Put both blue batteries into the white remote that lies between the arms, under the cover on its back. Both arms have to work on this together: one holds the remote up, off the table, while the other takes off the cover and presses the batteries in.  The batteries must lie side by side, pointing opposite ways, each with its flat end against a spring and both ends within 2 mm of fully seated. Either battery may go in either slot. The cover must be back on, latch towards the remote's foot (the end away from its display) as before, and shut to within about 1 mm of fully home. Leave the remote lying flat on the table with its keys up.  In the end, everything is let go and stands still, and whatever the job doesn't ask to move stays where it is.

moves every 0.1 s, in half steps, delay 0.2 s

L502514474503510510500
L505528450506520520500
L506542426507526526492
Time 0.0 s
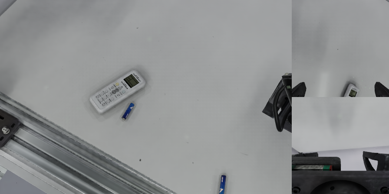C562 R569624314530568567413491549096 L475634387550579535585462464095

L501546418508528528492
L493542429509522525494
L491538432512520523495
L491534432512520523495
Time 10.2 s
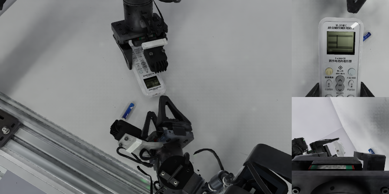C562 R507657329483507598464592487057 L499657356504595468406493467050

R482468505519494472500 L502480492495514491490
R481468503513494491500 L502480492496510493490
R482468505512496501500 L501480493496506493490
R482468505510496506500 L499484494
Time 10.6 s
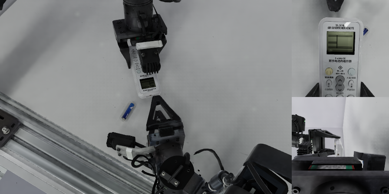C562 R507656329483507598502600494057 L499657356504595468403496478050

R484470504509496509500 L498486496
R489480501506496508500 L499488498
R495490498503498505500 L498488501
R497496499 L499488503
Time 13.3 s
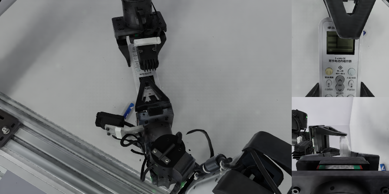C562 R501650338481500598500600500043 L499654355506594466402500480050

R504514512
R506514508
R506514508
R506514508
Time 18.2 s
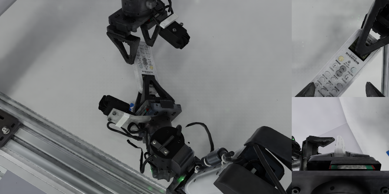C562 R501652341481502598451587489022 L497646355506594467446475419070

R502506499466500670490 L526456502517436473500
R499506498467500672490 L526462506514438472500
R501506497467500672490 L527462508514438472500
R502506499466500670490 L532460510513438468500
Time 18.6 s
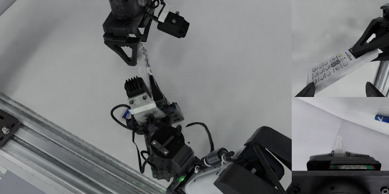C562 R501651341481502598408536482022 L497642353517595475469481407070

R502506499468500669490 L532458510512440467500
R501506497468500669490 L532458510508440464500
R501506497468500669490 L532458513507440462500
R502508499469500657490 L530474518506454469500
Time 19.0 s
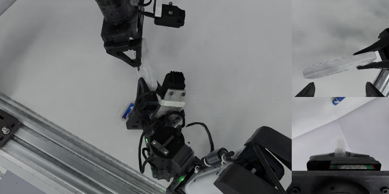C562 R501651341481502598415450485022 L497640352531594487498487401070

R502508499472500638490 L529486521507470476500
R502508499477500614490 L529496521506484481500
R502508499482500589490 L526498518507492483500
R502508499487500557490 L523496517506494486500
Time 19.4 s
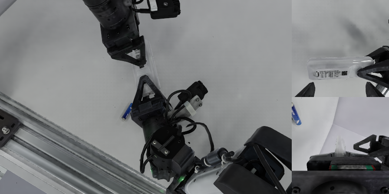C562 R502651341481502598469405496022 L498639352540591495517487402070

R502508499493500533490 L522496515506496486500
R502508499496500518490 L520496516507498487500
R502508499498500508490 L518500517507498487500
R501508497 L518498517507498487500
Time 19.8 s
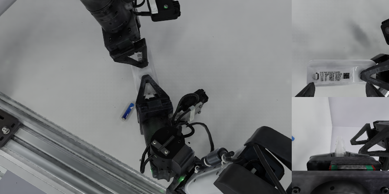C562 R502651341481502598496400501022 L498642352542591496518487403070

R502508499 L518494517507498487500
R502508499 L518488517508498489500
R502508499 L517486516508498489500
R502510499 L517486516506498490500
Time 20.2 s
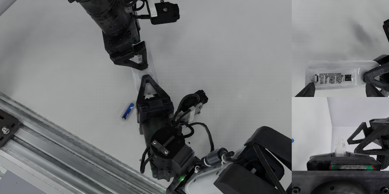C562 R502651341481501598500400501022 L498644352542591496519487403070

R500510500 L517486516506498490500
R500510500 L514486513506498490500
R500510500 L510488510505500493500
R500508500 L506492506
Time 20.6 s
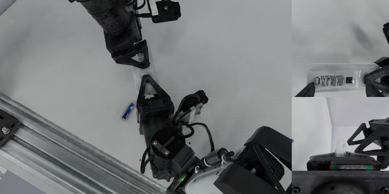C562 R502651341481501598501400501022 L499643353544590497519488403070

R500506500 L501494502
L500496500
L499496498
L499496498
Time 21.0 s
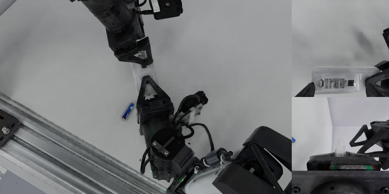C562 R502652341481502598501400502022 L501643354546589499519489403070

L497496499
L497498499
L499498498
hold
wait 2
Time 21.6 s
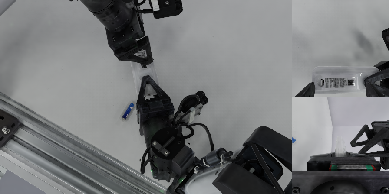C562 R502652341481502598501400502022 L501642355547588499519489402070

hold
L497508495
L496516493498502501500
L497524495
L499526498
L504516500
L508514502
L508516502
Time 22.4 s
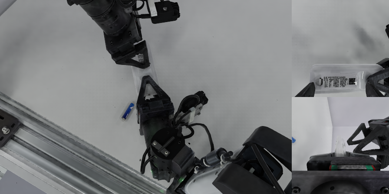C562 R502652341481502598501400502022 L499645354545589499519489402070

L505520502
L505524502
L505524502
L506520503
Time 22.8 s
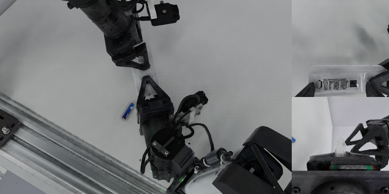C562 R502652341481502598500400502022 L499646354546589499518489402070

L505516502
L505514502
L505512502
L505512502
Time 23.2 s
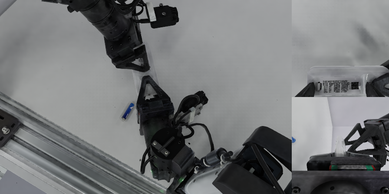C562 R502652341481502598500400502022 L499648354546589499518490402070

L504512500
L503512501
L502512499
L500512500
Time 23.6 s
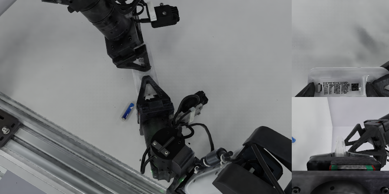C562 R502652341481502598500400502022 L500648354547588499518490402070

L499506498
L499504498
hold
hold
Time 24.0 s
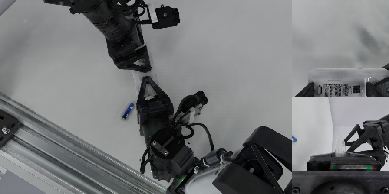C562 R502652341481502598500400502022 L500649355547588499518490402070

L499502494499500503488
L501502488499500503488
L501500488498500501492
L500500491
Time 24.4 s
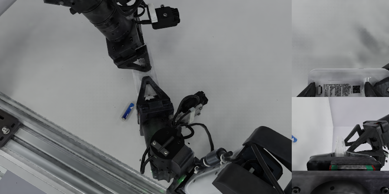C562 R502652341481502598500400502022 L500649355547588499518490402063

L501500493
L501500493
L499500494
L499498494505500502500
L499496494511500503500
L499496494516500505500
L499494494521500505500
R500494500 L499492494521500505500
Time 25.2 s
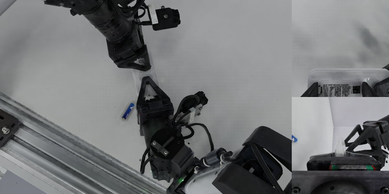C562 R502652341481503598499400503022 L500650355546589501518492402059

R500492500 L497490495520500503500
R498490501 L496490497513500502500
R498490501 L497490499507498501500
R498488501 L496486502
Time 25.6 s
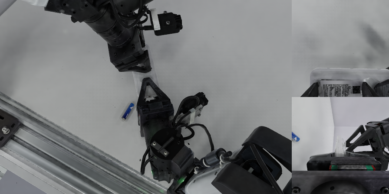C562 R502653341481503598499400503022 L500650354544589509518502402059

R498490501 L496484502
R498490501 L495474503504500500506
R498490501 L496466505503500501506
R498490501 L496450505
R498490501 L497434504
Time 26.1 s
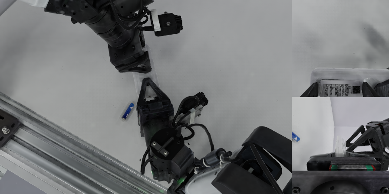C562 R502653341481503598499400503022 L500650354544589510518503402062

R498496501 L495440507497490511495
R498504501 L495448512492480523495
R498508501 L491460516488472533491
R498508501 L482480517484466543494
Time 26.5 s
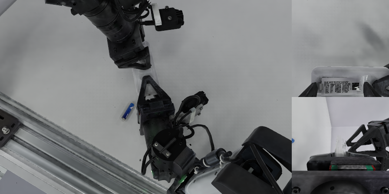C562 R502651341481500598502400501022 L500644354541591510518502402062

R498508501 L468490517484462550490
R500510500 L461486521484458551493
R500510500 L461482521489456551490
R500508500 L458482518492456552494
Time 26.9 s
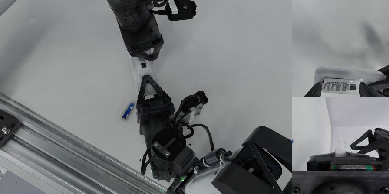C562 R502651341481500598502400501022 L503642356524597506530498405051

R500504500 L457484512491420539500
L457484509494384526500
L459484508498352513500
L470480512503334505500
